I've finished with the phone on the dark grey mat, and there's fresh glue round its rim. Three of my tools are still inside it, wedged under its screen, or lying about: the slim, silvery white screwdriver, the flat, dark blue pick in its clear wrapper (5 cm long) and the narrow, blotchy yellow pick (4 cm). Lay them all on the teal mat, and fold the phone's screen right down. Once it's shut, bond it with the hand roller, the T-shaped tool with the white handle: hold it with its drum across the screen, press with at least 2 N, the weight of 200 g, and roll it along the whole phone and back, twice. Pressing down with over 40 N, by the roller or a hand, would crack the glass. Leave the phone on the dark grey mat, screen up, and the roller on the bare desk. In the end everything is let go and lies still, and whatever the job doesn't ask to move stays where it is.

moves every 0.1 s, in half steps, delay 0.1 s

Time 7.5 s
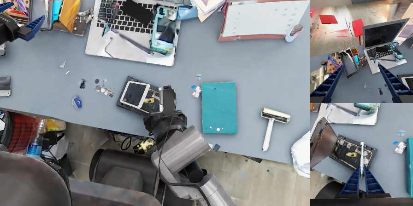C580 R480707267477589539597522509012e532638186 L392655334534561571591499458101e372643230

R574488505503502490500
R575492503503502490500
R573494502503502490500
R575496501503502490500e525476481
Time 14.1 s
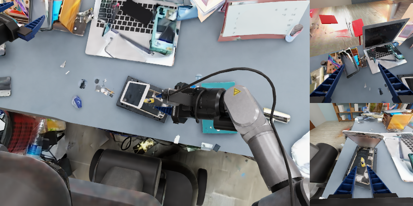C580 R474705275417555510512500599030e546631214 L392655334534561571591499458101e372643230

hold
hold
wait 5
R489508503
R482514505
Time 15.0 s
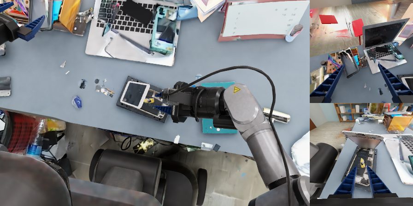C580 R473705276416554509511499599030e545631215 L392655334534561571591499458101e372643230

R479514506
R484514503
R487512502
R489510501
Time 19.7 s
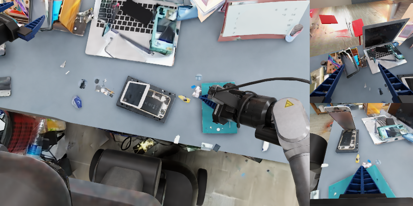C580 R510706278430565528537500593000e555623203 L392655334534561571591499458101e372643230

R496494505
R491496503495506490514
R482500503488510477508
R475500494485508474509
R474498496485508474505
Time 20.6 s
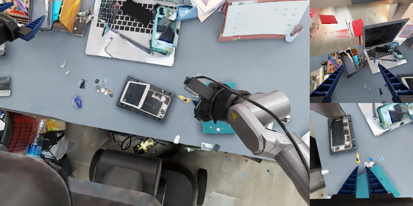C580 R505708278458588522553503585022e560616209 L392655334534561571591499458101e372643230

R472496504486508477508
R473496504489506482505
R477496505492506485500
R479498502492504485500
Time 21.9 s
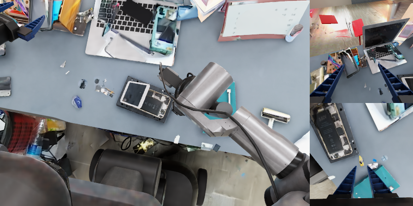C580 R499708278489599509563500578031e549624225 L392655334534561571591499458101e372643230

R488524505493496489500
R495514503496498492500e490492532
R495510503e497486528
R503512503499498497500
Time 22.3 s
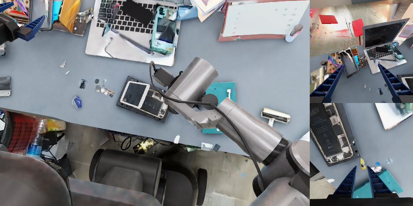C580 R497713278494600504562500579031e545625230 L392655334534561571591499458101e372643230

R502514501
R497512501499500497500
R496508501e497492516
R497508501e501488517
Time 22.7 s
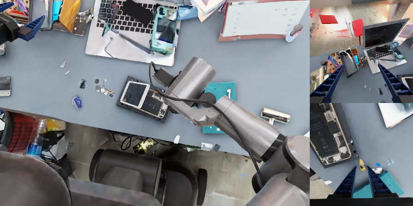C580 R497715278496600503562500579031e544625232 L392655334534561571591499458101e372643230

R503510503
R504508501
R502506501
R503506499
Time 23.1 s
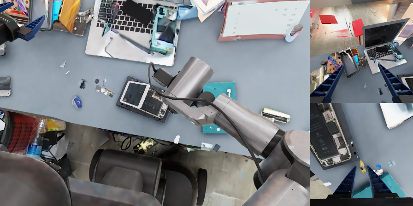C580 R497716279496600503562500579032e544623234 L392655334534561571591499458101e372643230

R503506499
R503506499
R503506499
R503506499
R503506499
R503506499
R503506499
R503506499
R503506499
R503506499
R503506499
R503506499500500500495
R503506499500500500495
R503504497500500500492
R503502497500500500492
R503502497498500499492
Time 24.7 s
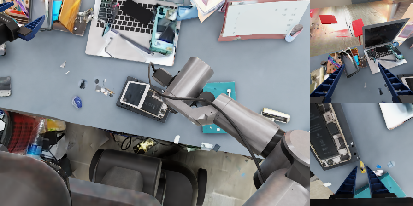C580 R497716279496600503561500579024e544623234 L392655334534561571591499458101e372643230

R505502497498500499492
R505502497500500500492
R503502497500500500492
R503502497498500499493
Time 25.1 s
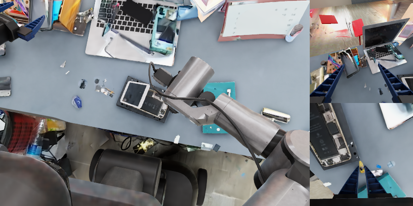C580 R497716279496600503561500579016e544623234 L392655334534561571591499458101e372643230

R503502497498500499495
R503502497498500499495
R503502497501500498506
hold
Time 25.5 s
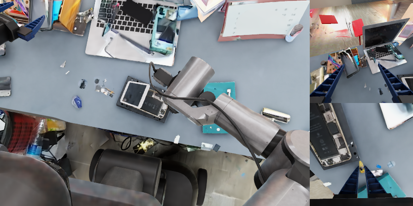C580 R497716279496600503561500579016e544623234 L392655334534561571591499458101e372643230

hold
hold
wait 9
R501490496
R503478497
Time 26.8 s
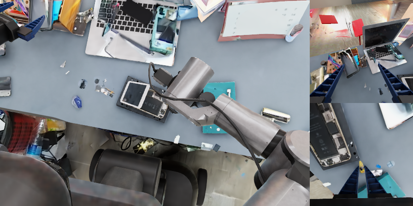C580 R497716279496600504561499579016e545623234 L392655334534561571591499458101e372643230

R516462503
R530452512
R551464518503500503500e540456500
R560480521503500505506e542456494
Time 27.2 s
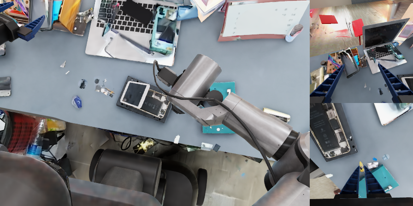C580 R502710278496600503561500579012e549619233 L392655334534561571591499458101e372643230

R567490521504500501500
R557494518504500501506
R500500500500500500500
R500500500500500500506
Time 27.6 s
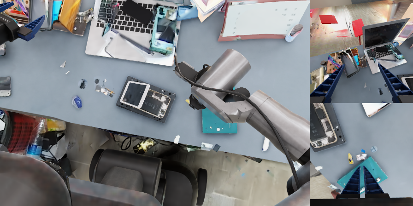C580 R513708281495600504561500579008e555613231 L392655334534561571591499458101e372643230

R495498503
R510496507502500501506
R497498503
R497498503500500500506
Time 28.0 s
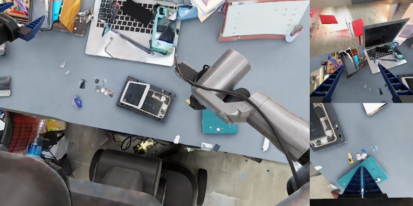C580 R513709281495600504560500580003e555613231 L392655334534561571591499458101e372643230

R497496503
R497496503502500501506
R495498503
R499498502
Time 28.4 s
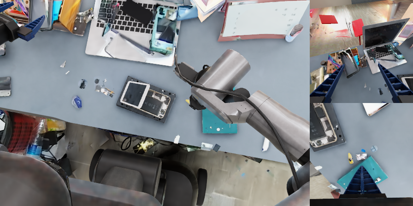C580 R513708281495600504560500580000e555613231 L392655334534561571591499458101e372643230

hold
hold
R483504486500498500529
R464506474500498500529
R470508476497498501518
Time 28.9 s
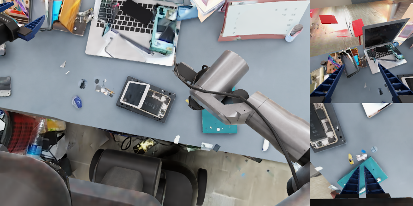C580 R511708280495600505560499580019e555613231 L392655334534561571591499458101e372643230

R473510479497496501500
R473512479
R470512476
R481516486
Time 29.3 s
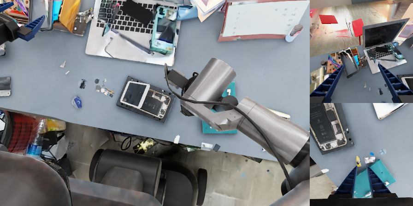C580 R506710276494600505559500580029e553616231 L392655334534561571591499458101e372643230

R492520493
R495520494
R495516494
R495510496e498498508
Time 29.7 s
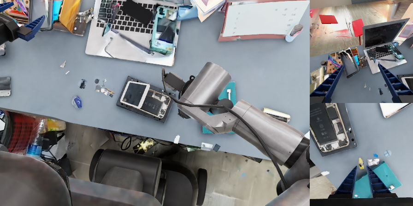C580 R504713275494600504559500580029e552618231 L392655334534561571591499458101e372643230

R497510497e498498508
R499510502
R502514501
R496512499
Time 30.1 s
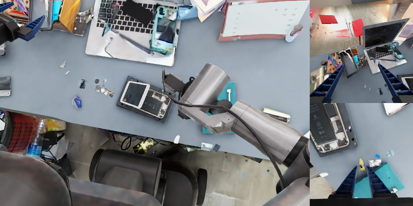C580 R504715275494600504559500580029e551618231 L392655334534561571591499458101e372643230

R497506497
R497502497
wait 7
R498502499500498500494
R498502499500498500494
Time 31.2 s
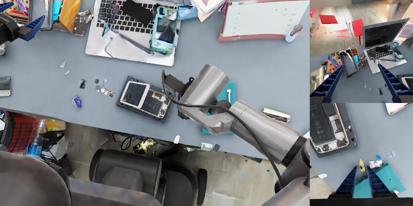C580 R504716275494600504559500581028e551618231 L392655334534561571591499458101e372643230

R500500500500500500488
R503500499500500500488
R503502499500500500492
hold
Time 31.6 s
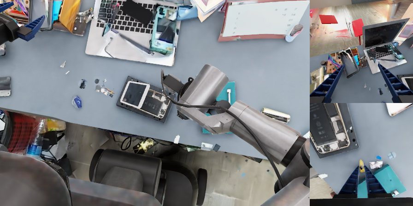C580 R503716275494600504558500581016e551619231 L392655334534561571591499458101e372643230

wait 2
R497502482499514497506
R492502466499528497500
R490502453496532499500
R490502451496532499500
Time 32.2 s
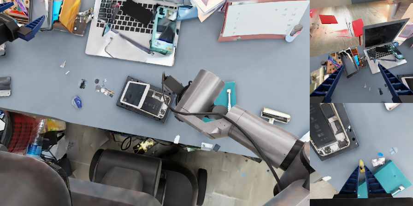C580 R503716271496600505569499573016e551620229 L392655334534561571591499458101e372643230

R496502453496534499500
R499502451496538501500
R504502453496538501500
R508502454496538499500
